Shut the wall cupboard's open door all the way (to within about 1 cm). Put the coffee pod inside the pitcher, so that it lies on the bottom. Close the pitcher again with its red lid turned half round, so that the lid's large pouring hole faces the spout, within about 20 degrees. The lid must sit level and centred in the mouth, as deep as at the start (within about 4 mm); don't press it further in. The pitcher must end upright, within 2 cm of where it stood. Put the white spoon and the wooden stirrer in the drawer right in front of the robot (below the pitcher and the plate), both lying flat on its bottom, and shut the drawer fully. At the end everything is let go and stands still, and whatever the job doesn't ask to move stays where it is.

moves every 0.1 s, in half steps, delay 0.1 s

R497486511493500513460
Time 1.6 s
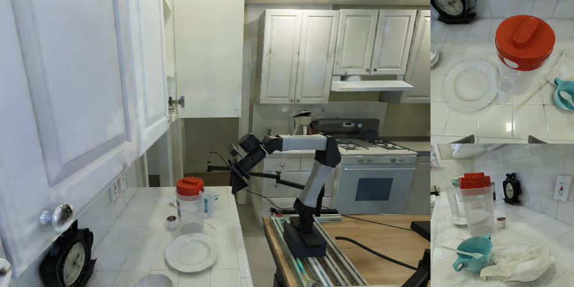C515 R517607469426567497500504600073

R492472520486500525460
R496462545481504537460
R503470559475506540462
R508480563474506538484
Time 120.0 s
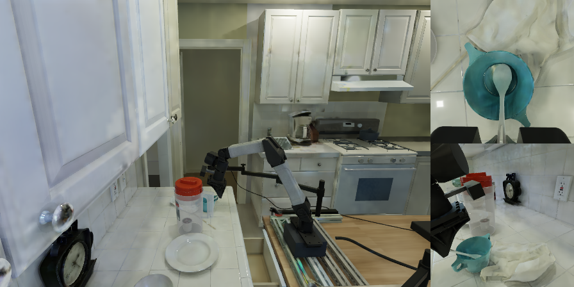C515 R507647522473596500510503599009

R543364491
R520354503505498509500
R508360512507498514500
R512398505505498511500
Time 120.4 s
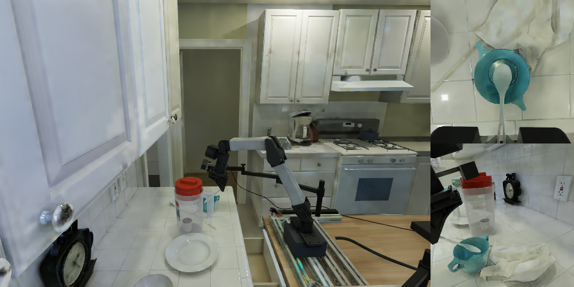C515 R509635522475597499510503599009

R519432502503498505500
R525458496
R523462497
R518462500
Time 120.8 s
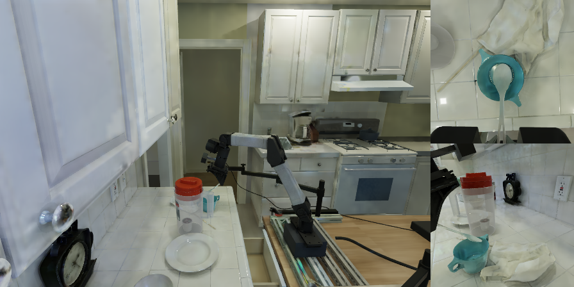C515 R509629522473596500510502599009

R516462501
R513462503503498505500
R508464503504498507500
R503470501504498507500
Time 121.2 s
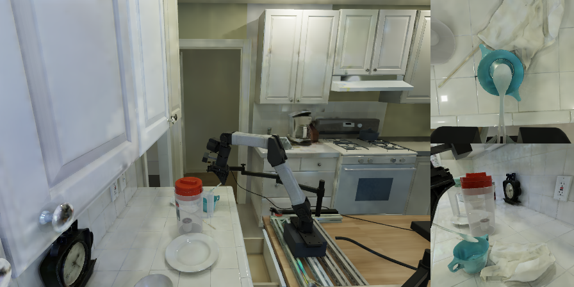C515 R511627523474596500510502599009

R500486500
hold
R497510499
R497510499
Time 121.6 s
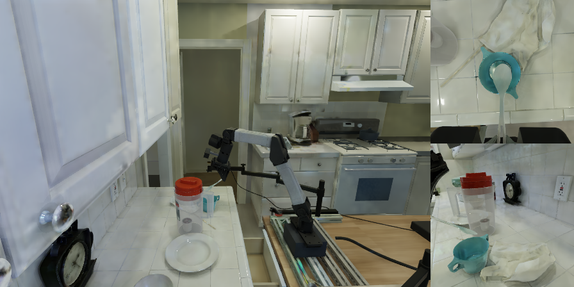C515 R511622523470596502509501600009

R497510499
R497510499
R497510499
R497510499
R497510499
R497510499
R497510499
R495510491499488507500
R496510484503476514500
R511512465504462521500
R521492453507454530500
R524474450509450540500
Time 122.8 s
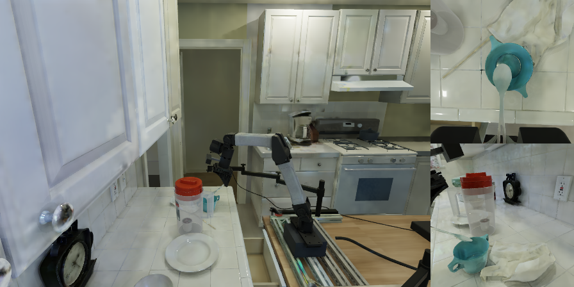C515 R516629519473596495499505600009

R521468449509448545500
R518478448509446543500
R521490444506446538500
R523498443507446535500
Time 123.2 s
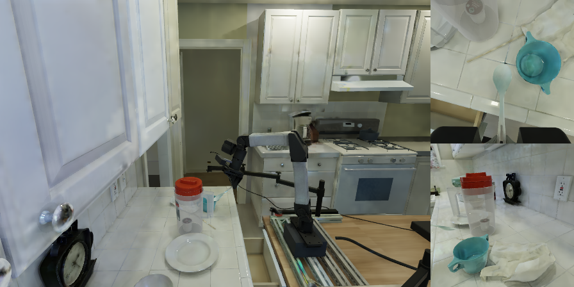C515 R524628509462592488476503597009

R526498442506446533500
R528496441507448535500
R527494439505448536500
R526504437505448536500
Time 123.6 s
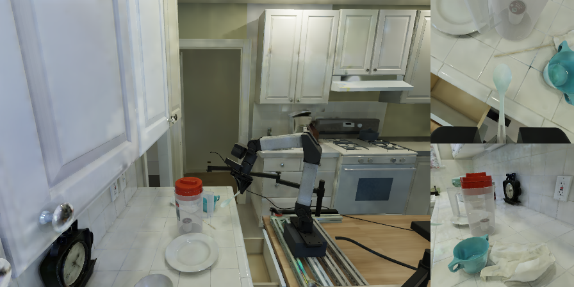C515 R533630500456587477454500589009

R523512436507446535500
R520528434506448533500
R517536433508448532500
R504526451506462529500
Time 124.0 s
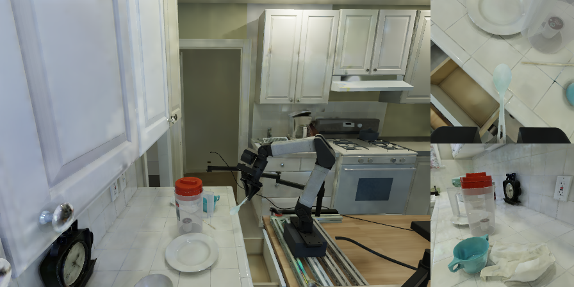C515 R540634489453582466434494575009

R500530455507466526500
R494536454507466528500
R499542451506466524500
R502546447505466522500
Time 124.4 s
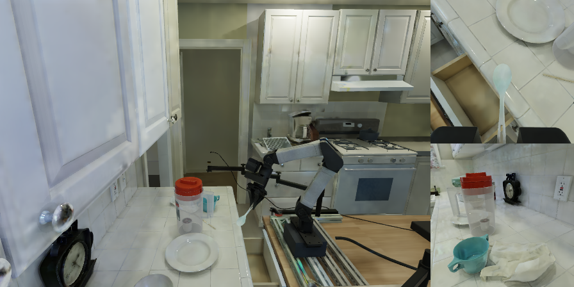C515 R544641481455579458423489563009

R499546449504468525500
R499548449505468527500
R498552447504468525500
R492554450505468527500
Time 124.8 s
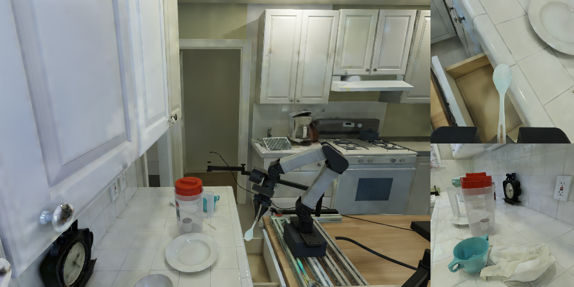C515 R549651472459577451414486549009

R484542461504472525500
R478540471504476525500
R470540477504478525500
R471548479503478523500
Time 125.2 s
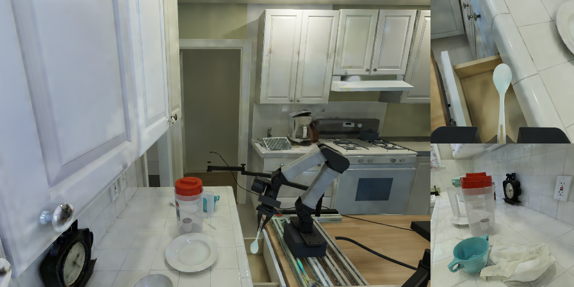C515 R550659466462575446409480537009

R472552481504480521500
R466546486505482522500
R459540490504484525500
R456538493504484525500
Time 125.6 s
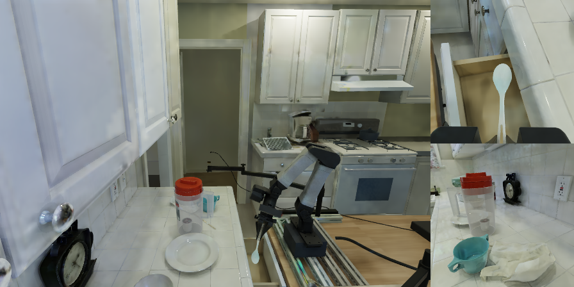C515 R549669463464574443407478529009

R455538496504484525500
R455538496504484525500
R457538495504484525500
R459538494504486525500
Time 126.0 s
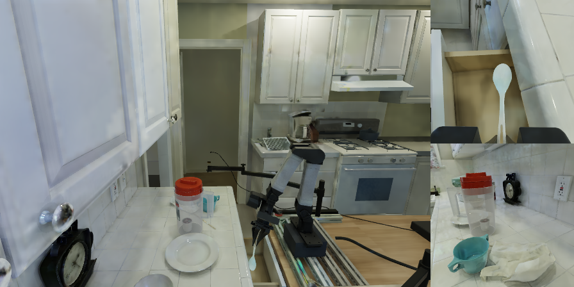C515 R545677463465573442406473523009

R461540493504486525500
R468544494502488521500
R474548493502488517500
R481544494501492511500
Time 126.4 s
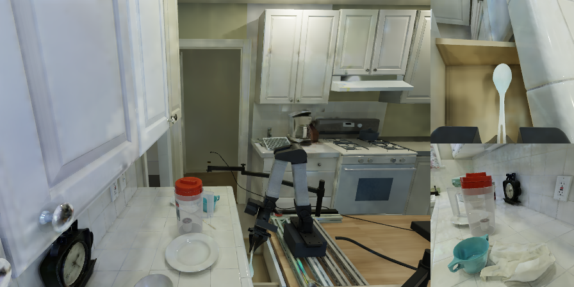C515 R543686462465573441406470519009

R484538495500494509500
R482532496501496511500
R480528497501496511500
R477524498501496511500
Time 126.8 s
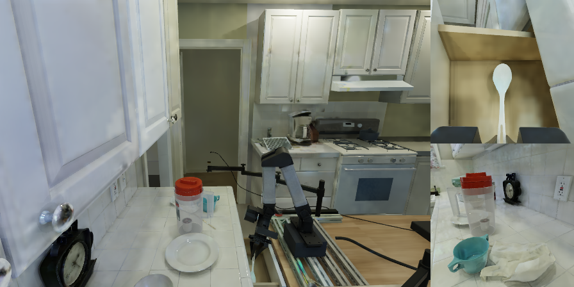C515 R545694462469573440405474517009

R477520498501496511500
R479516498503496510500
R479512499502496508500
R481510498502496508500
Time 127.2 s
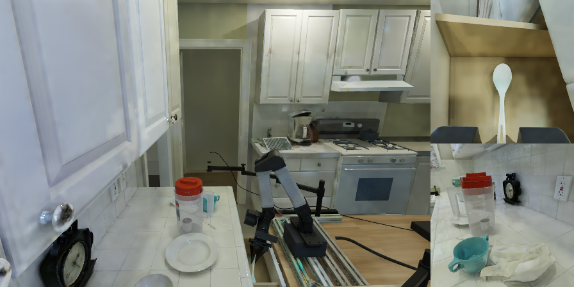C515 R545699462470574439405475517009

R484510499502498508500
R490512498501498506500
R492512497
R488506499
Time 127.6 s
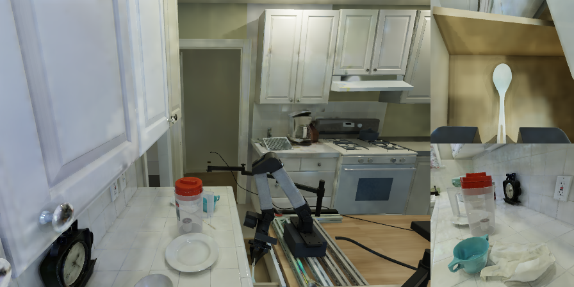C515 R545701462471574439404476517009

R486500498501498506500
R486498498501498506500
R486498498501498506500
R488498499500498504514
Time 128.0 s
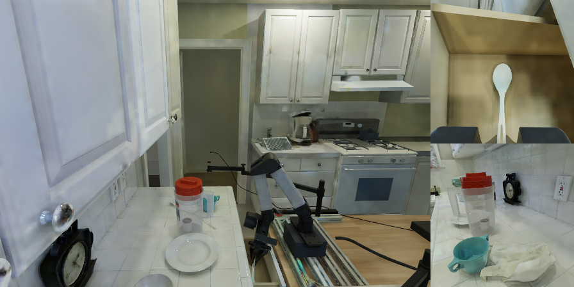C515 R545702462470574439405475517009

R490498498500498504514
R492498497500498504509
R495498498
R496500497
